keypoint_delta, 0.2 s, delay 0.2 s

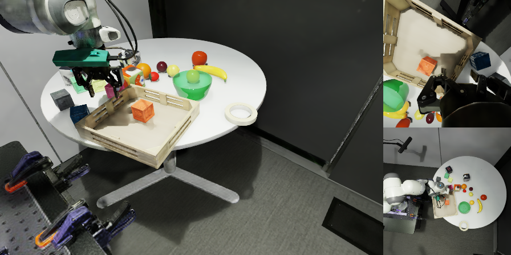R -289 385 609, -2 100 -1, -100 -2 1, 77. Camera 483, -1 65 76, 100 1 0

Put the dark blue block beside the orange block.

R443498484505499529502501478
